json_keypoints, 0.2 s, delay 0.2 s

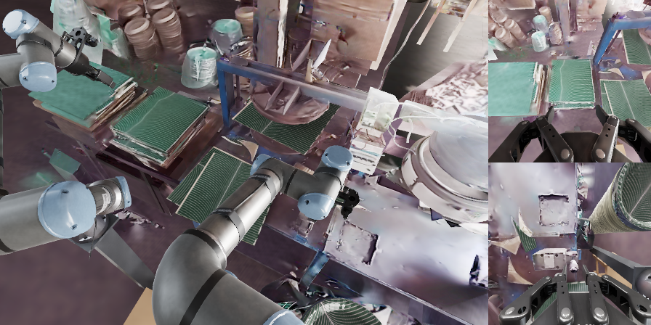R 369 -466 207, 0 -1 -100, -100 0 0, 37. L 370 370 462, 48 2 -88, 1 -100 -2, 88. Camera -128 -456 1061, 54 29 -79, 47 -88 0
{"right": {"points": [370.0, -465.5, 326.7, 397.9, -466.3, 206.5, 340.9, -466.3, 206.8]}, "left": {"points": [312.4, 367.2, 566.9, 370.5, 316.4, 460.5, 369.7, 423.9, 463.0]}}

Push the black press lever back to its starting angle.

{"right": {"points": [368.1, -465.5, 362.1, 420.8, -466.3, 242.3, 316.4, -466.3, 241.9]}}
